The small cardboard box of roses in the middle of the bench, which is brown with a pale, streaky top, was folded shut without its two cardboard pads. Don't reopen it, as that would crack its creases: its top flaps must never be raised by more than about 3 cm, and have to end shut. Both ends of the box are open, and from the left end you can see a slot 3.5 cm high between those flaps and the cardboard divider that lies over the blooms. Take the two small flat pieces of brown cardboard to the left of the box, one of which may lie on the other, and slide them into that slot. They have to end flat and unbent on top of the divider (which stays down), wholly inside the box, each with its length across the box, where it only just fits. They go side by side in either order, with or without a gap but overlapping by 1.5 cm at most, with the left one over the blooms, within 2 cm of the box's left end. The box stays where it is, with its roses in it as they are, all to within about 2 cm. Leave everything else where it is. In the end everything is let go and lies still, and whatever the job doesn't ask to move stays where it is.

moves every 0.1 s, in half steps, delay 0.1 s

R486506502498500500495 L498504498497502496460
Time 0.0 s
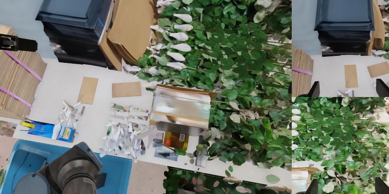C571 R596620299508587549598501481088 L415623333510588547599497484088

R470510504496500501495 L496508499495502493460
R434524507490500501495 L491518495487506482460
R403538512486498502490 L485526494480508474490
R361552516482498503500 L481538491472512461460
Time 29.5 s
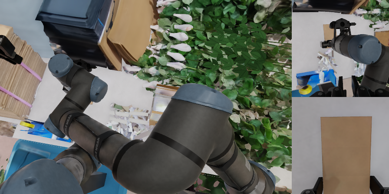C571 R431729331500600500599500486074 L408634326537593493591462484017

R501494496500500500489
R501494496500500500489
R500494498500500500489
R498494498
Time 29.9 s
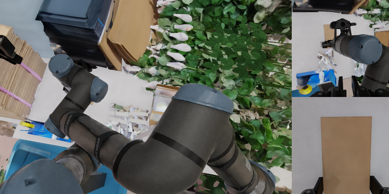C571 R431729331500600500599500486073 L408634326537593493591462484017

R498494498
R498496498
R498496498
hold
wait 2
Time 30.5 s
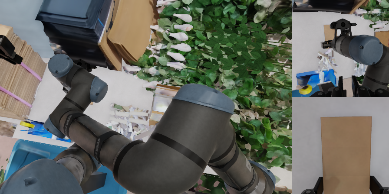C571 R431728331500600500599500486073 L408634326537593493591462484017

hold
R501496504
R501494506
R507476509
R514462514
R533438507501500504490 L504506499500500498500
R550418499501502510490 L510510499499500496500
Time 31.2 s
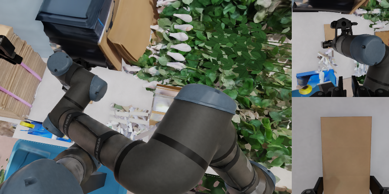C571 R432726331500600500599500486073 L408634326537593493591462484017

R580408481502502514490 L546536494497500482500
R602406463502504516490 L579564489496500470500
R624408448502504516490 L619594481492500457500
R638414436502502514490 L648616477490500445500
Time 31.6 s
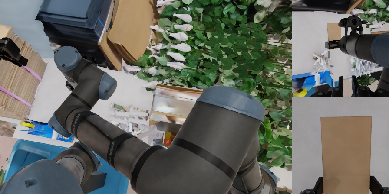C571 R438717331496600501599504486074 L410636326541591493590459484017

R648418429502502512490 L668632474489500437500
R653420424502502512490 L680640471489500433500
R655422422501502510490 L682642472488498429500
R657424421501502510490 L682642474488498427500
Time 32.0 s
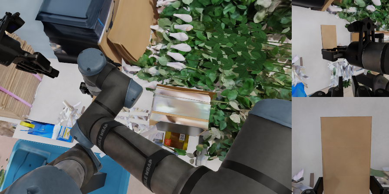C571 R456704322489599502598511485074 L431652323563577489575436487017

R651428424501502510490 L675638479487498425500
R643430427501502510490 L669634482485500423500
R615446441501502508490 L662630485485500423500
R587460456 L656626488485500421500
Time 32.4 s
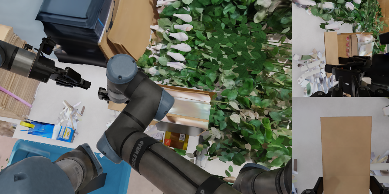C571 R474695313485599503597515484074 L452669320584553485552415491017

R557478472 L632608492489498433500
R534488483 L610590493490498443500
R519496491 L576562495492498461500
R510500497 L548540495495498477500
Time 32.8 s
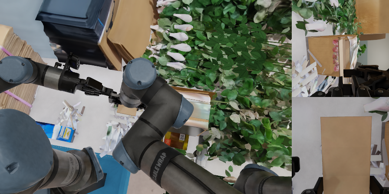C571 R482691309483599503597517483073 L467681319595528483527404495017

R506502499 L526522496496498486500
R504502499 L514510498499500492500
R504504499 L506504499
L504502499
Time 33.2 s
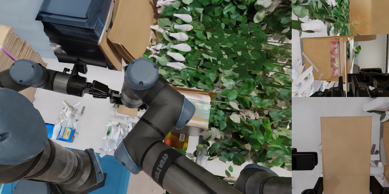C571 R483691308483598503597517483074 L473686319597518483518402497017

hold
hold
hold
hold
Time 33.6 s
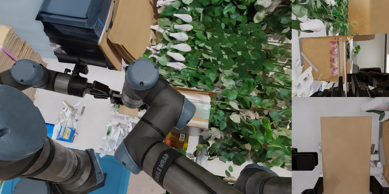C571 R483691308483599503597517483074 L473686319597517483516401497017

hold
L510502499
L522504497
L531506494
L541508492
L533506493
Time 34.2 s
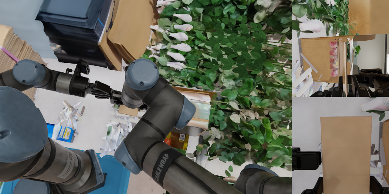C571 R483691308483599503597517483074 L475687319597517483517401497017

L523504495
L514502496500500500483
L508502497500500500483
L504500497500500502483
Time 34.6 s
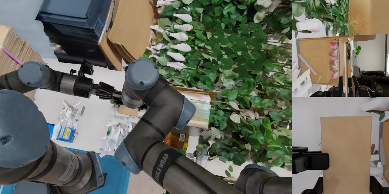C571 R483691308483599503597517483074 L478687318597517483517401497017

hold
L500500498500500500494
hold
hold
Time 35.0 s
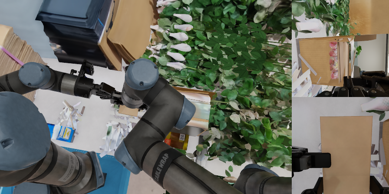C571 R483691308483599503597517483074 L479687318597517483517402497002

hold
hold
hold
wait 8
R498498500500500500514
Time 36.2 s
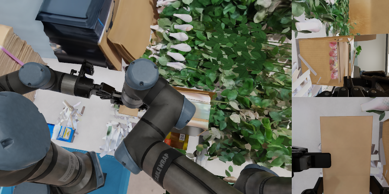C571 R483691308483599503597517483074 L479687318597517483517402496002

R498498500500500500509
R498498500500500500509
R498498498500500500509
R502484498
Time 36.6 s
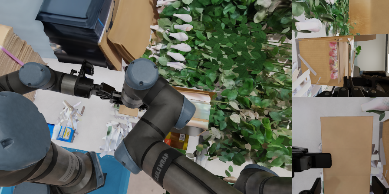C571 R483691308483599503597517483081 L479687318597517483517401497002

R506470497
R521432493499500496500 L500502500
R535398489499500492500 L502502500
R556372480497500482500 L514506498
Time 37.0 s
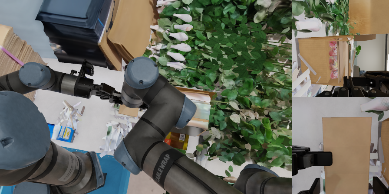C571 R483687308484599503597516483082 L479687318597517483517401497002

R575354473496500474500 L526510496
R577366473496500472500 L542516494
R573380472496500472500 L553520492
R554414480497500480500 L550520493
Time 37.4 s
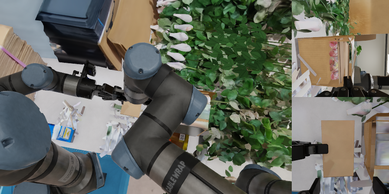C571 R491672305493600501598507483082 L481688317597517483517401497002

R537444487498500486500 L544516494
R521466493499500492500 L530512496
R512482496 L520506497
R506490497 L510504499
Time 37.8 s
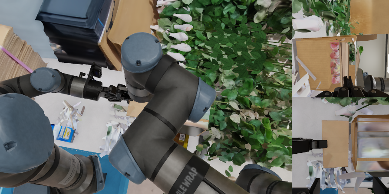C571 R496664303499600500599501483082 L486690317597517483517401497002

R504494499 L506502499
R502496500
hold
hold
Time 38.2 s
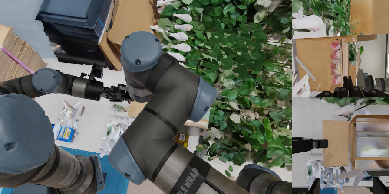C571 R496663303500600500599500483082 L487691317597517483517401497002

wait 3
L504500499
L506502499
L514506498
L520508497
L522512497
L524514497
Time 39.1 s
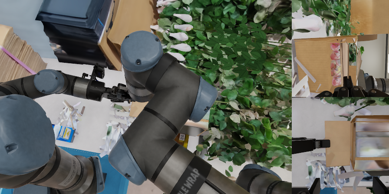C571 R496663303500600500599500483082 L489691316597517483517401497002

L520516497
L516516498
L518514497
L520510497
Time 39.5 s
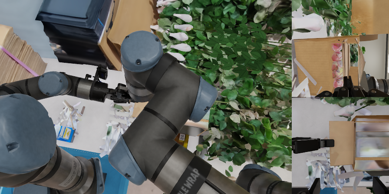C571 R496663303500600500599500483082 L492693316597517483517401497002

L532506496
L541504492
L551502491
L557502490
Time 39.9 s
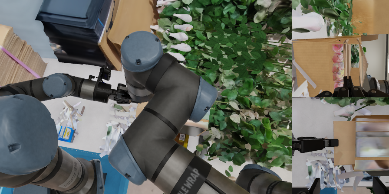C571 R496663303500600500599500483082 L495694315597517483517401497002

L555502490
L551500491
L537500493
L525500494
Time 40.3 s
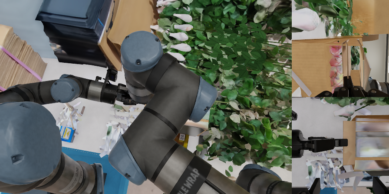C571 R496663303500600500599500483082 L501694314597517483517401497002

L514500498
L508500499
hold
hold
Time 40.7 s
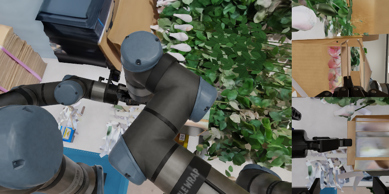C571 R496663303500600500599500483082 L504694314597517483517401497002

hold
hold
hold
L498500500500500500515
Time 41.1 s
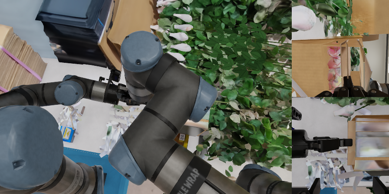C571 R496663303500600500599500483082 L504694314597517483517401497002

L498500500500500500515
L498500500500500500515
L498500500500500500515
L498500500500500500505
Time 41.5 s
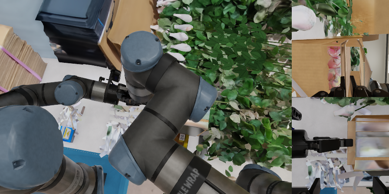C571 R496663303500600500599500483082 L504694314597517483517401497014

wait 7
L502500500
L502502500
L496508501
L490512499
L474516500
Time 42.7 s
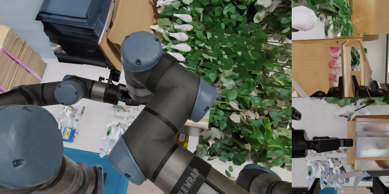C571 R496663303500600500599500483082 L504695314597517483517401497017

L458518500
L460520500
L464522499
L482518499
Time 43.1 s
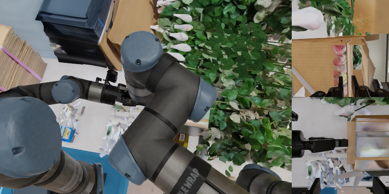C571 R496663303500600500599500483082 L500697314597517483517401497017

L500516498
L516508496
L527504492
L535500491
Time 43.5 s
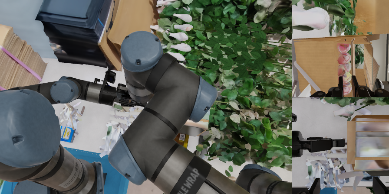C571 R496663303500600500599500483082 L499698314597517483517401497017

L537498491
L529498494
L522498495
L512498496
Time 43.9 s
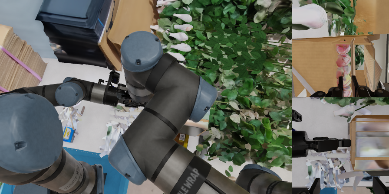C571 R496663303500600500599500483082 L503698313597517483517401497017

L506498497
L504500497
hold
hold
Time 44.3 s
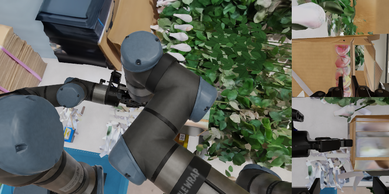C571 R496663303500600500599500483082 L504698313597517483517401497017

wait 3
L504498499
L508498499
L514500498
L516500498
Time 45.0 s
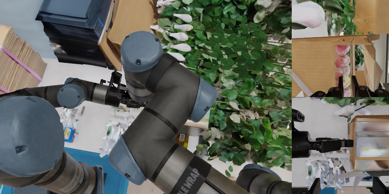C571 R496663303500600500599500483082 L505698313597517483517401497017

L514502498
L510502499
L506502499
hold
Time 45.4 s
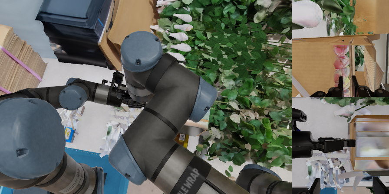C571 R496663303500600500599500483082 L506698313597517483517401497017

hold
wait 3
L492498501
L486496502
L459488508
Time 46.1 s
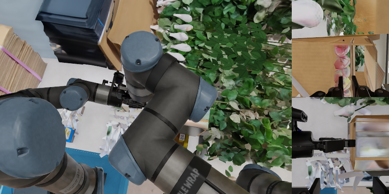C571 R496663303500600500599500483082 L507698313597517483517401497017

L435482513
L405454517500500500540
L384430520500500500540
L370400522500500500540
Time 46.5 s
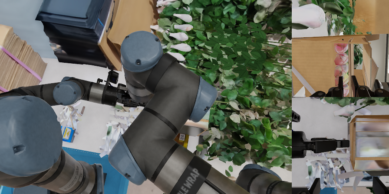C571 R496663303500600500599500483082 L500696314597517483517401498017

L364380523502500500540
L377384519502500500540
L391392517502500500540
L425422511502500500532
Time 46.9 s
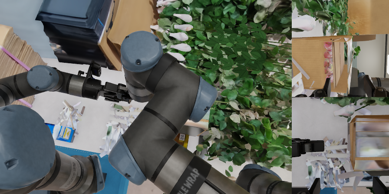C571 R496663303500600500599500483082 L485684317597517483517401498056

L450450507500500500531
L472472504500500500522
L486484502500500500509
L492492501
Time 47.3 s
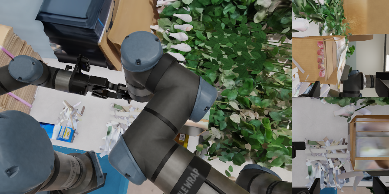C571 R496663303500600500599500483082 L477677318597517483516401498087

L496494501
hold
hold
hold
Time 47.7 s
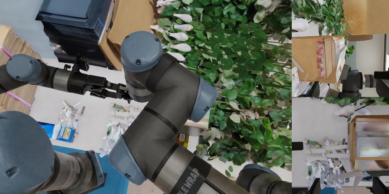C571 R496663303500600500599500483082 L477676318597517483516401497088

hold
hold
hold
hold
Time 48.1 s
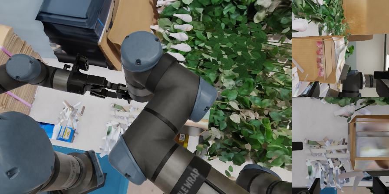C571 R496663303500600500599500483082 L477676318597517483516401497088

hold
hold
hold
hold
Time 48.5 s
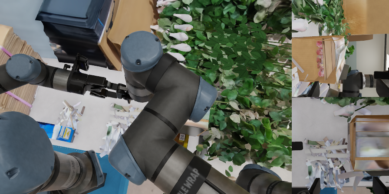C571 R496663303500600500599500483082 L477676318597517483517401497088

hold
hold
hold
hold
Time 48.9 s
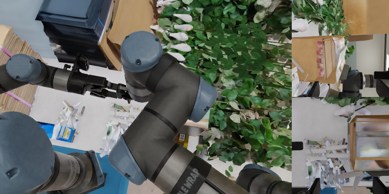C571 R496663303500600500599500483082 L477676318597517483517401497088

done
